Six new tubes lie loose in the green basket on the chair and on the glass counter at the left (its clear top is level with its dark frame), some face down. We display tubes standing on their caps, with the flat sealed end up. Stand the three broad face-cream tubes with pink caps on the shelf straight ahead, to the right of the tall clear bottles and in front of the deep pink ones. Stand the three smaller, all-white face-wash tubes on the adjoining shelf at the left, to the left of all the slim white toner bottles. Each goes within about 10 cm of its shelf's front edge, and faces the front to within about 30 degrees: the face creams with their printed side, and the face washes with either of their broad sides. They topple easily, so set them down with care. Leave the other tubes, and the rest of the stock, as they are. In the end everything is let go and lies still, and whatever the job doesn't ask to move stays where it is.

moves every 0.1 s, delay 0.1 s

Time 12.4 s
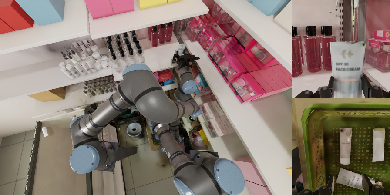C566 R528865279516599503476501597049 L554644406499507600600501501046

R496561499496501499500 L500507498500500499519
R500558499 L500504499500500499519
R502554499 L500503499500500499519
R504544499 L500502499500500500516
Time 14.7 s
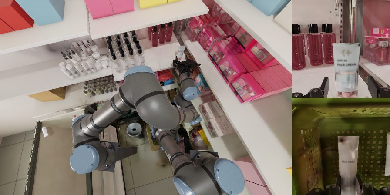C566 R528877278516599499477505597026 L554645395500509600600502500064

R468395511505509517490 L454464460477528522500
R454394515507512524490 L438471462474533524489
R445394518508515529490 L425479461472536525489
R438395520509516533490 L414489455472539525489
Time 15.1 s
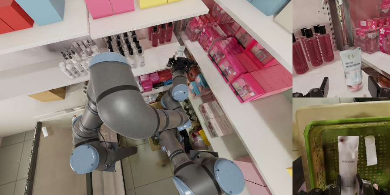C566 R522853280504600501483499599026 L545636385518526595596517477064

R435395522509517536490 L407496450472541524490
R433395523510517538490 L402502445474541523500
R433395524510516539490 L399506441475541521500
R434394524509516539490 L399509438477540519500
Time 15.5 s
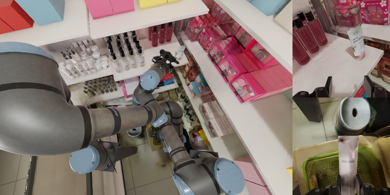C566 R506829285476597510499489599026 L524634375538553576578526443053

R435393524509515540490 L399511436478539517500
R437392525508514540490 L400513435480538514500
R439391525508513540490 L402514434480537512500
R442390525507511541490 L403516433481536510500
